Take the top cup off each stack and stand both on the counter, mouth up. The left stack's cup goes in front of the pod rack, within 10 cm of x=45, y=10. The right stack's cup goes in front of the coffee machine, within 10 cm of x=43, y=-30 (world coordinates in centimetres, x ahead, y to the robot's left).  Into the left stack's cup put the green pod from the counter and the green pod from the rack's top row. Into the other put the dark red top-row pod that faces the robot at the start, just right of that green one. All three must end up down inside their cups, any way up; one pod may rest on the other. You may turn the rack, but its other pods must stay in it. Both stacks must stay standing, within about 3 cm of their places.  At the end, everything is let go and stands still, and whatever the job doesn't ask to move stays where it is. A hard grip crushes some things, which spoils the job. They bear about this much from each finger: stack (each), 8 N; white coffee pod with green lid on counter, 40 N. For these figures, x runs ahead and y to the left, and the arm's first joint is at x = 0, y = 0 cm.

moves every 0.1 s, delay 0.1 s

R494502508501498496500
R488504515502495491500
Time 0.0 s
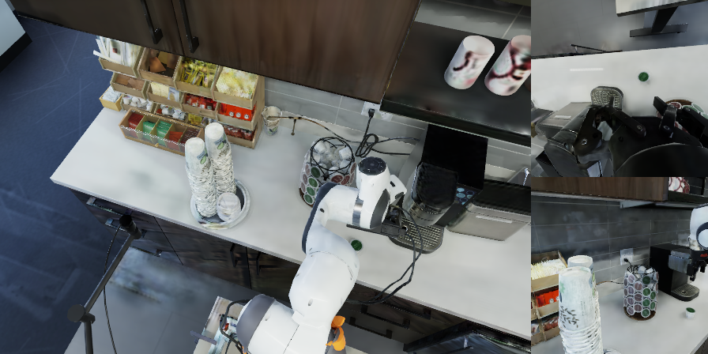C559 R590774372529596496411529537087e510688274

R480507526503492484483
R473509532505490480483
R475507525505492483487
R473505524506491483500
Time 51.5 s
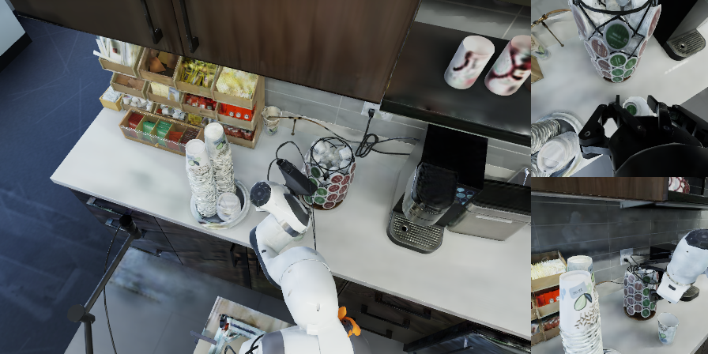C559 R532783401546580539567498426065e520689266

R509477527520498479500
R508479525520498480500
R507480524520497481500
R507481522520496481500
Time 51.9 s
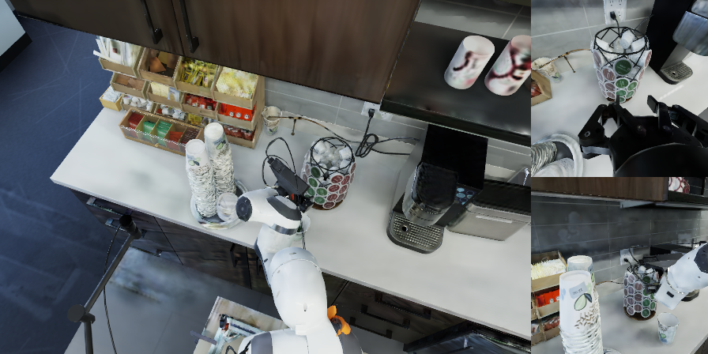C559 R535773409561555557569499428065e516688267

R508482520520496481500
R510485518521496481500
R510488518521496481500
R507496513515497487500
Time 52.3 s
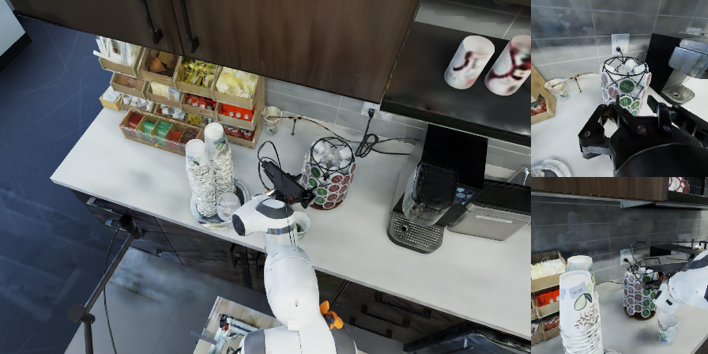C559 R538766414566532568572500430065e514688269

R502502508508498493500
R500504505504499497500
R499503503
R500503502
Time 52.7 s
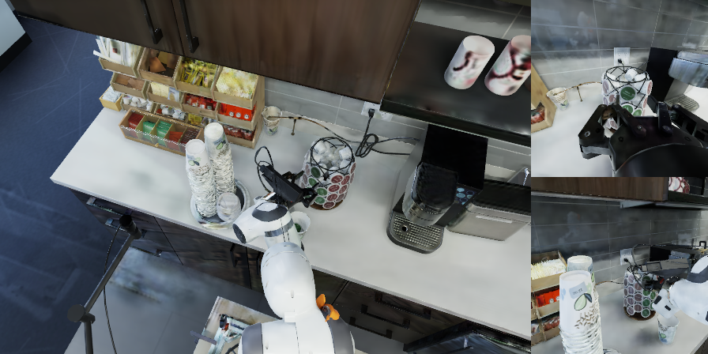C559 R539766415567525570572500431065e513688271

R500504502
R500505501
R500505501
R500504500
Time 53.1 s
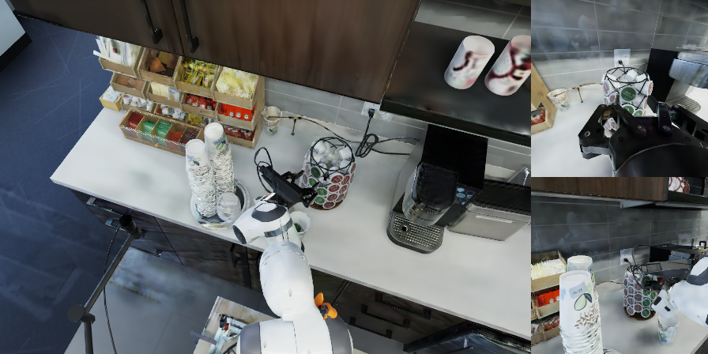C559 R539766416567523571573500431065e512688272

hold
hold
hold
hold
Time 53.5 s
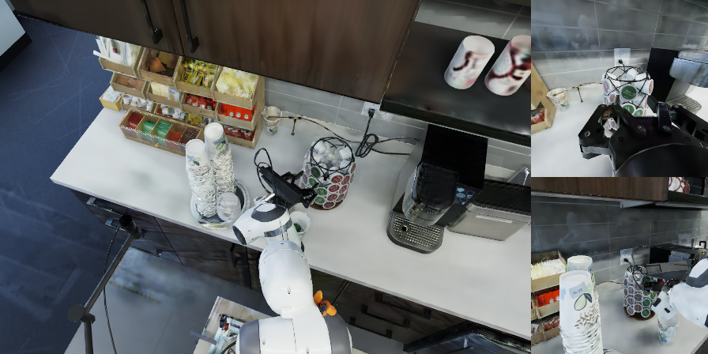C559 R539767416567523571573500431065e512688273

R503500507500504500500
R506502513500507500500
R506504518500509501500
R504506519499507502500
R504507519499505502500
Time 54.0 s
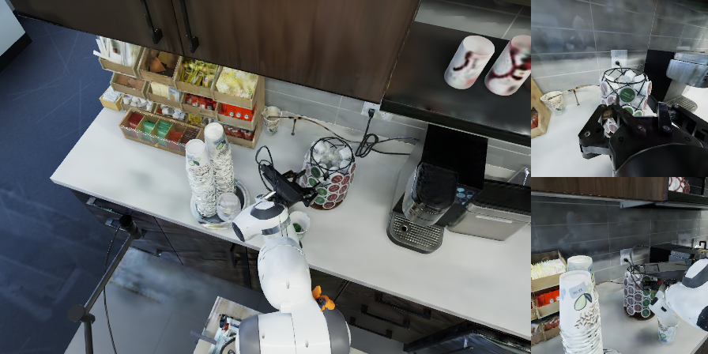C559 R541767418571521567569500427065e512688276

R505506516499503502500
R507504513499502502500
R507503511
R508502511
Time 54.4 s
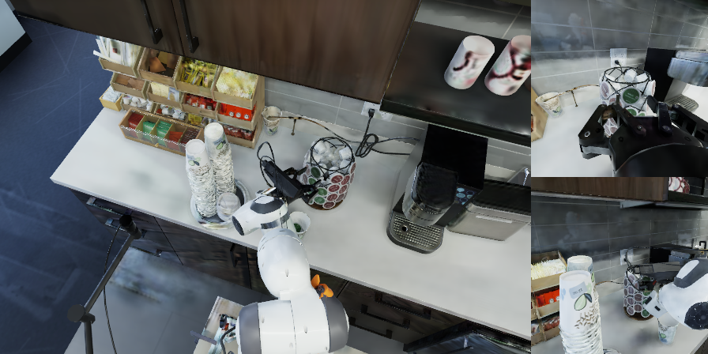C559 R542768420572522566567500426065e512688281

R507502512
R507502512
R505502511
R504502510
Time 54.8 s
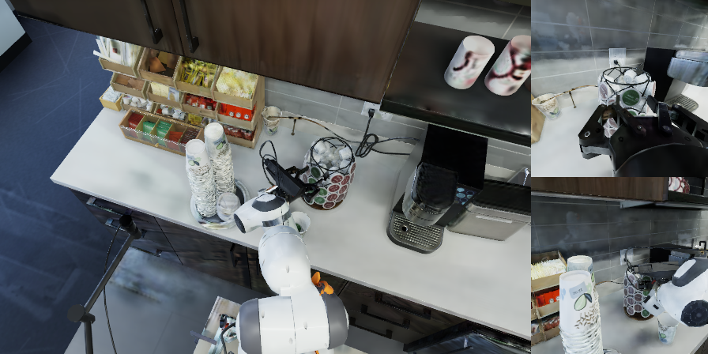C559 R544769422573522565566500425065e512688283

R502501509
R501501508
R501501507
R501501507
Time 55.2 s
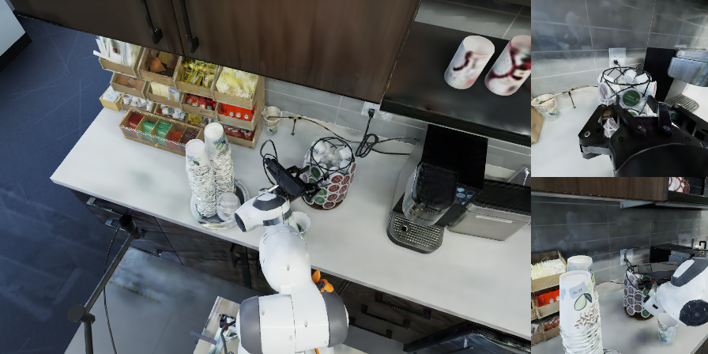C559 R544769422573522565566500425065e512688284

R501501507
R500501505
R499501503
R498500501
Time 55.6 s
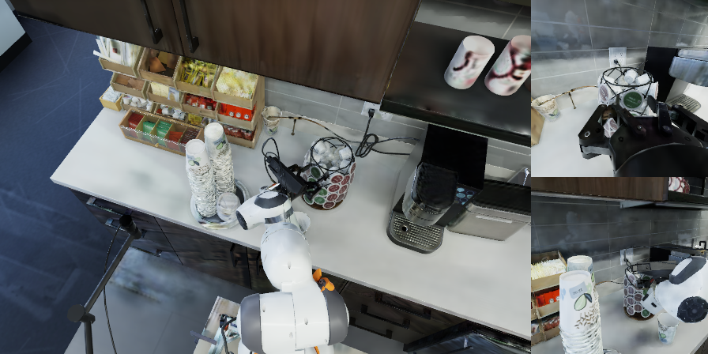C559 R545769424573523565566501425065e512688285

R498500500
R498499499
R498499499
hold
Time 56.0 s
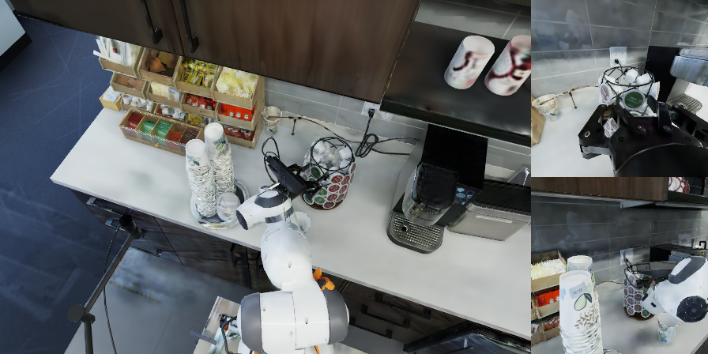C559 R544769424572523565567501426065e512688285

hold
hold
R501499498
hold
